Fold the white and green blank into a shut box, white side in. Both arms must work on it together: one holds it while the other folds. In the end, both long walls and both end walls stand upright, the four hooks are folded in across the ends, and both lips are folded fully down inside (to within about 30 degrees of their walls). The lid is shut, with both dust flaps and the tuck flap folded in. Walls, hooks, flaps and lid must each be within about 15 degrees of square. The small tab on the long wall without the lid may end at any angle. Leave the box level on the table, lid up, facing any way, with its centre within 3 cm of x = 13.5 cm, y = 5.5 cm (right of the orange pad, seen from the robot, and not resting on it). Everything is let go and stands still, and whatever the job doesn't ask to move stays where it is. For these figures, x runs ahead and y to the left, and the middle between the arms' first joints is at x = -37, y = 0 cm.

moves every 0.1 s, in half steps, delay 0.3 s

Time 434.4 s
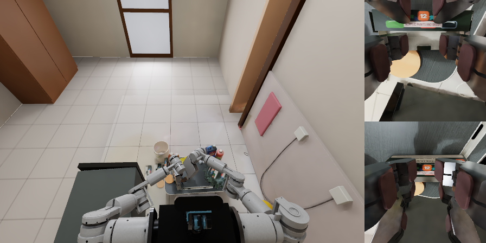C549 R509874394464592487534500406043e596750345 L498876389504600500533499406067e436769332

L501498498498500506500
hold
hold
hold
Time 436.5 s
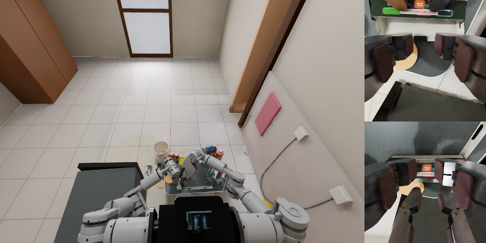C549 R509874394464592487534500406042e596750345 L494872385509599504536500407049e425776325

Re504492506 L496502490
Re504492506 L495504491500500500492
L499504493500500500490
L499504491e508508486
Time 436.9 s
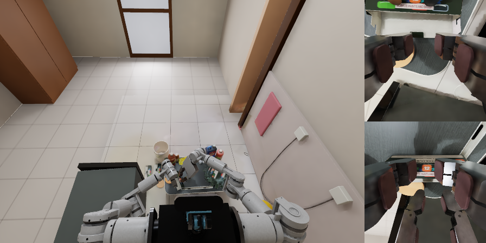C549 R508874394464592487534500406042e596750345 L493873382512599504536500407049e422779322

L499504491e509508484
L499504491
L499502493
L499502493
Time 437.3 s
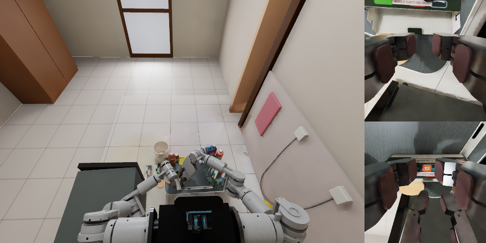C549 R509874394464592487534500406043e597749345 L492873381512599505537500407039e422780320

L499502493500502500500
L498502495
L498504495
L498504495e505508487
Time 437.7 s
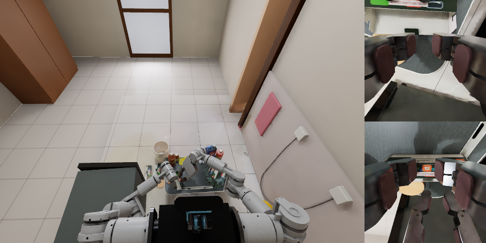C549 R509874394464592487534500406043e597749345 L493873380512599505537500407039e422781319

L501502494500500500500e506508485
L501502494
L498504495
L498504495
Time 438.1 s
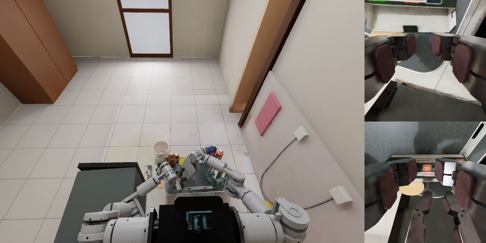C549 R509874394464592487534500406043e597749345 L492874379513599505536500407039e421782317

L501502494500500500500
L500502496
L499502497
hold
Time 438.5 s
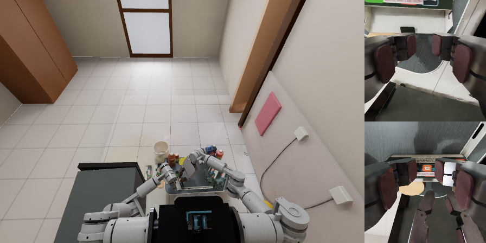C549 R509874394464592487534500406043e597749345 L493873378514599505536500407040e421783316

hold
hold
hold
hold
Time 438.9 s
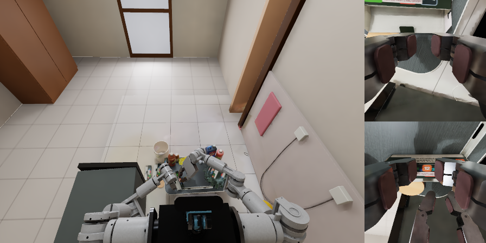C549 R509874394464592487534500406043e597749345 L492874377514599505536500407039e421783316

hold
hold
hold
hold
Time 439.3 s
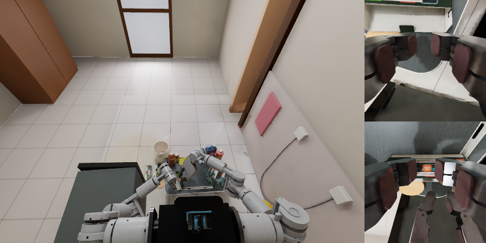C549 R509874394464592487534500406043e597749345 L492874377513599505536500407039e421783316

hold
hold
hold
hold
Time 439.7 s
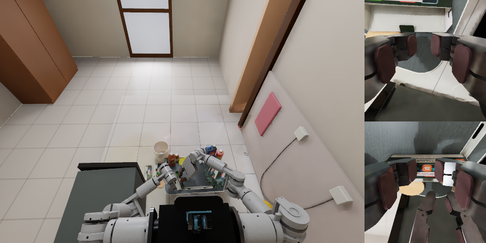C549 R509874394464592487534500406043e597749345 L492874377513599505536500407038e421783316

hold
hold
hold
hold
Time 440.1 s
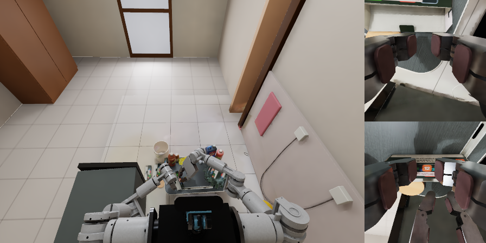C549 R509874394464592487534500406043e597749345 L492874377513599505536500407037e421783316

hold
hold
hold
hold
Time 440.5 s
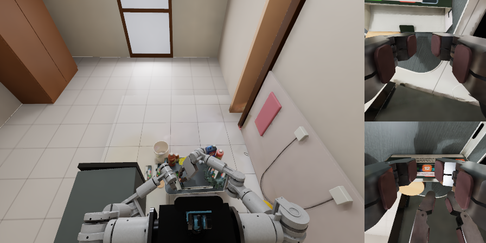C549 R509874394464592487534500406043e597749345 L492874377513599505536500407036e421783316

hold
hold
hold
hold
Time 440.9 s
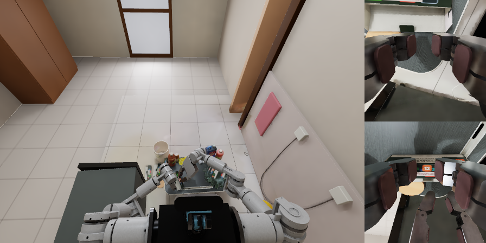C549 R509874394464592487534500406043e597749345 L492874377513599505536500407036e421783316

hold
hold
hold
hold
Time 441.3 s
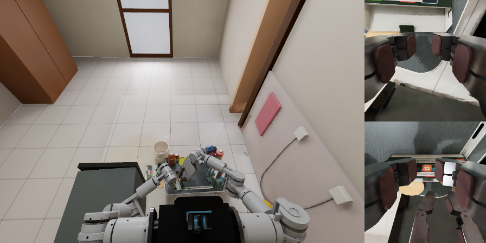C549 R509874394464592487534500406043e597749345 L492874377513599505536500407036e421783316

hold
hold
hold
hold
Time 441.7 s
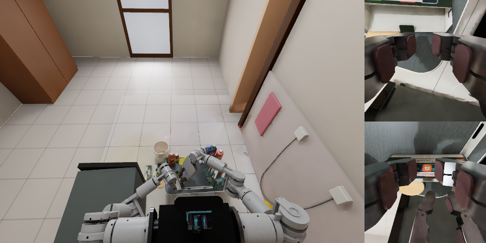C549 R509874394464592487534500406043e597749345 L492874377513599505536500407037e421783316

hold
hold
hold
hold
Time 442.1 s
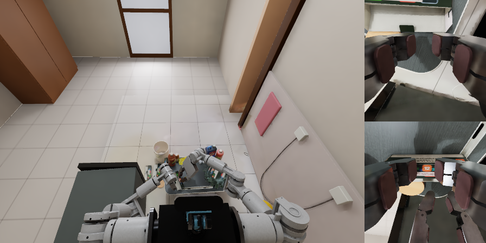C549 R509874394464592487534500406043e597749345 L492874377513599505536500407038e421783316

hold
hold
hold
hold
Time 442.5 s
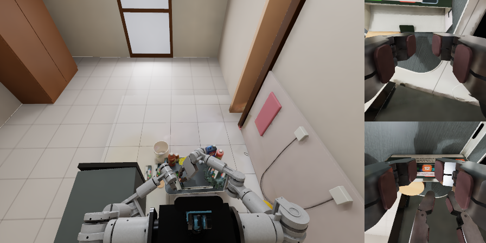C549 R509874394464592487534500406043e597749345 L492874377513599505536500407038e421783316

hold
hold
hold
hold
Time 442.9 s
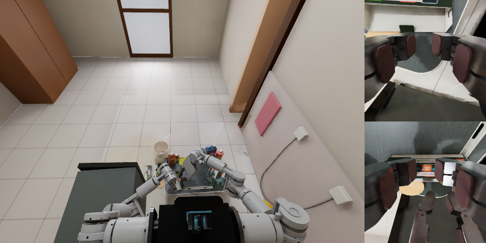C549 R509874394464592487534500406043e597749345 L492874377513599505536500407039e421783316

hold
hold
hold
hold
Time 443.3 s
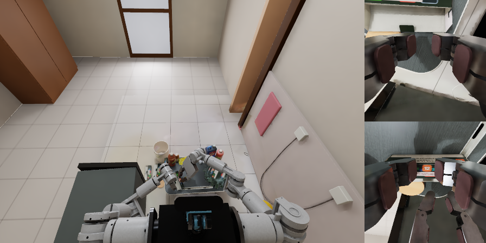C549 R509874394464592487534500406043e597749345 L492874377513599505536500407039e421783316

hold
hold
hold
hold
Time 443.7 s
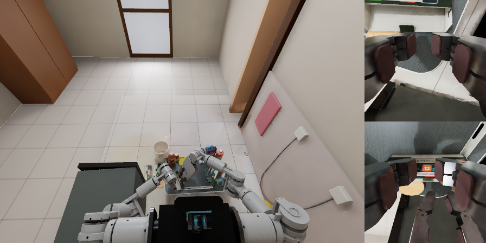C549 R509874394464592487534500406043e597749345 L492874377513599505536500407040e421783316

hold
hold
hold
hold
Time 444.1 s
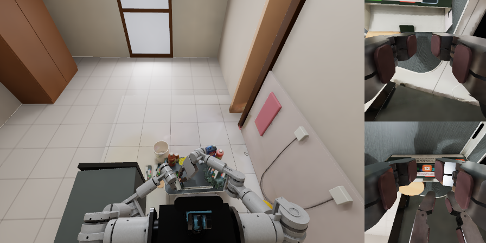C549 R509874394464592487534500406043e597749345 L492874377513599505536500407039e421783316

hold
hold
hold
hold
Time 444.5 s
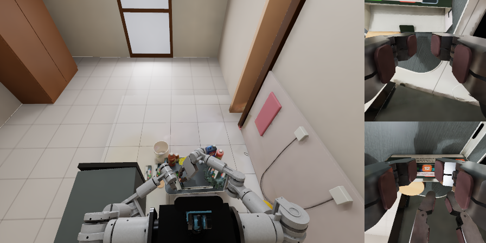C549 R509874394464592487534500406043e597749345 L492874377513599505536500407039e421783316

hold
hold
hold
hold
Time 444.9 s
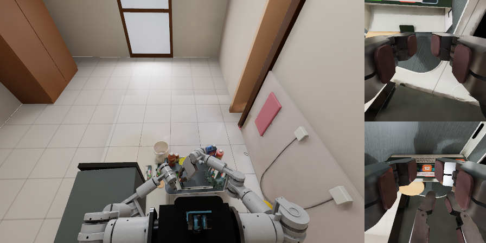C549 R509874394464592487534500406043e597749345 L492874377513599505536500407038e421783316

hold
hold
hold
hold
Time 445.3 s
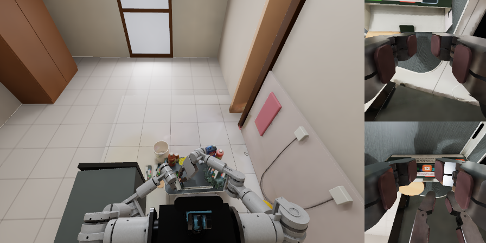C549 R509874394464592487534500406043e597749345 L492874377513599505536500407036e421783316

hold
hold
hold
hold
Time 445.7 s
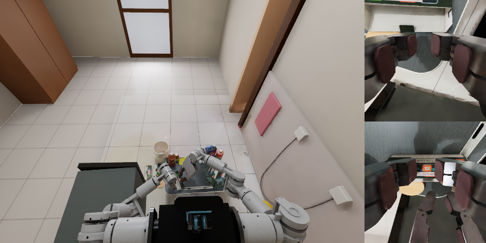C549 R509874394464592487534500406043e597749345 L492874377513599505536500407036e421783316

hold
hold
L500500500500500500505
hold
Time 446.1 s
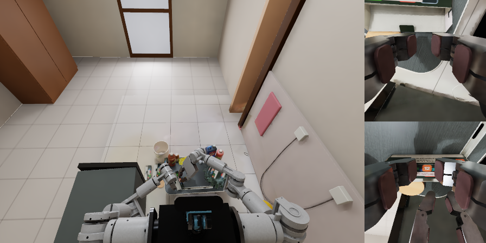C549 R509874394464592487534500406043e597749345 L492874377513599505536500407035e421783316

hold
hold
hold
hold
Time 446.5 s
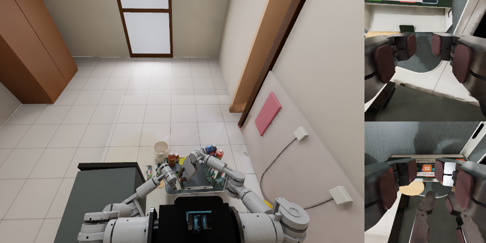C549 R509874394464592487534500406043e597749345 L492874377513599505536500407036e421783316

hold
hold
hold
hold
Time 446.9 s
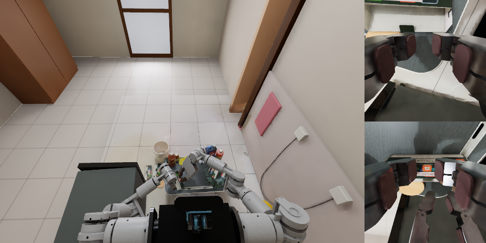C549 R509874394464592487534500406043e597749345 L492874377513599505536500407037e421783316

hold
hold
hold
hold
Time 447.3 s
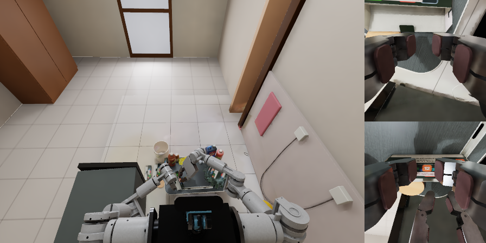C549 R509874394464592487534500406043e597749345 L492874377513599505536500407039e421783316

hold
hold
hold
hold
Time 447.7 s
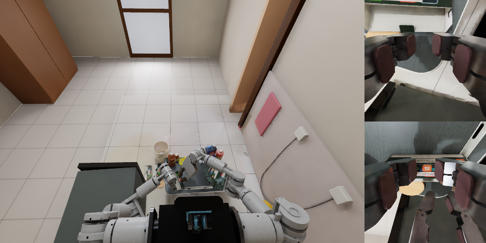C549 R509874394464592487534500406043e597749345 L492874377513599505536500407039e421783316

hold
hold
hold
hold
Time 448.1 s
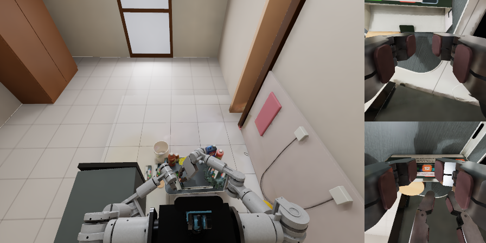C549 R509874394464592487534500406043e597749345 L492874377513599505536500407039e421783316

hold
hold
hold
hold
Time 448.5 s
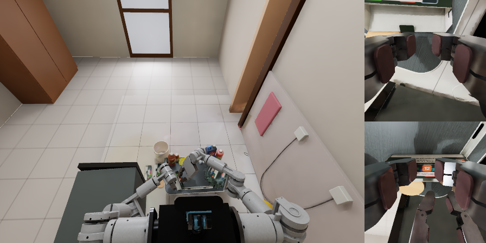C549 R509874394464592487534500406043e597749345 L492874377513599505536500407040e421783316

hold
hold
hold
hold
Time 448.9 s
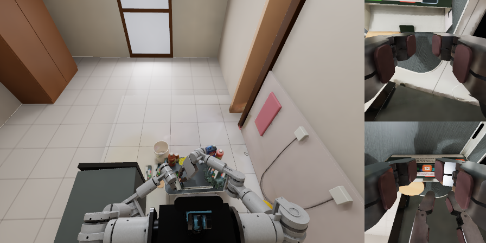C549 R509874394464592487534500406043e597749345 L492874377513599505536500407040e421783316

hold
hold
hold
hold
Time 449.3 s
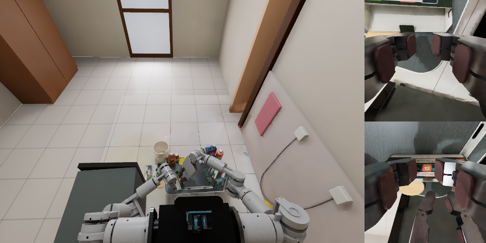C549 R509874394464592487534500406043e597749345 L492874377513599505536500407040e421783316

hold
hold
hold
hold
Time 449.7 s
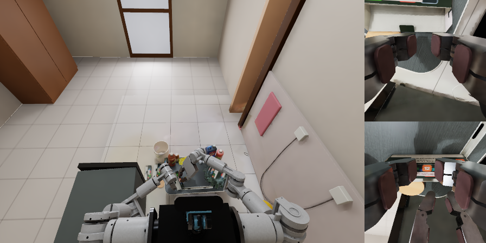C549 R509874394464592487534500406043e597749345 L492874377513599505536500407040e421783316

hold
hold
hold
hold
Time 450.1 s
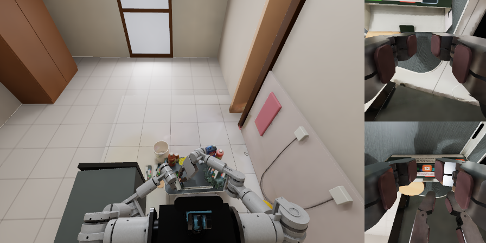C549 R509874394464592487534500406043e597749345 L492874377513599505536500407039e421783316

hold
hold
hold
hold
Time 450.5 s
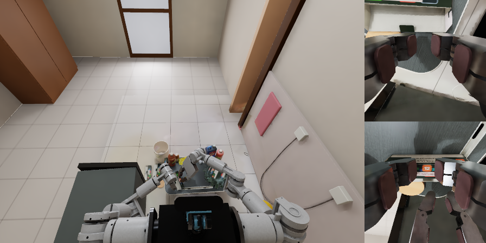C549 R509874394464592487534500406043e597749345 L492874377513599505536500407038e421783316

hold
hold
hold
hold
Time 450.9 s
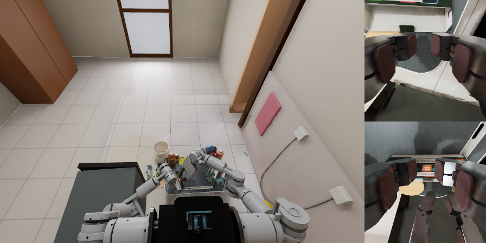C549 R509874394464592487534500406043e597749345 L492874377513599505536500407037e421783316

hold
hold
hold
hold
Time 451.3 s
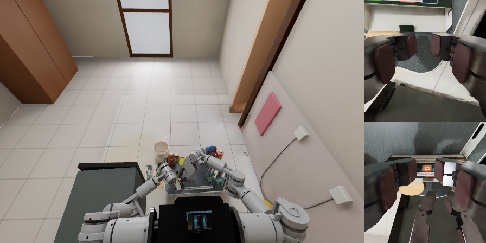C549 R509874394464592487534500406043e597749345 L492874377513599505536500407037e421783316

hold
hold
hold
hold
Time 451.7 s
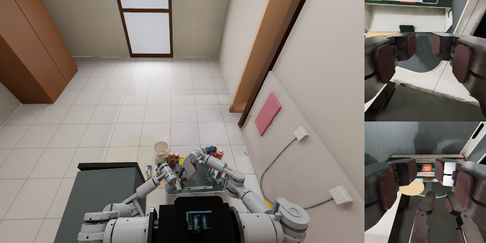C549 R509874394464592487534500406043e597749345 L492874377513599505536500407037e421783316

hold
hold
hold
hold
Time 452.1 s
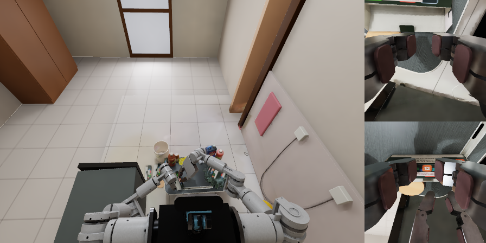C549 R509874394464592487534500406043e597749345 L492874377513599505536500407037e421783316

hold
hold
hold
hold
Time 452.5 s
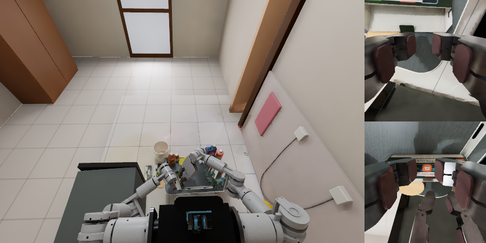C549 R509874394464592487534500406043e597749345 L492874377513599505536500407037e421783316

hold
hold
hold
hold
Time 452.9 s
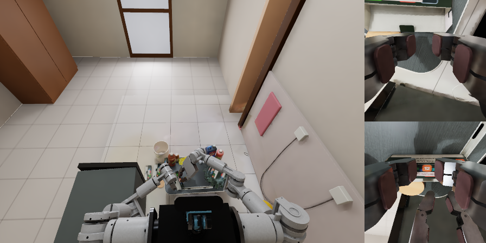C549 R509874394464592487534500406043e597749345 L492874377513599505536500407039e421783316

hold
hold
hold
hold
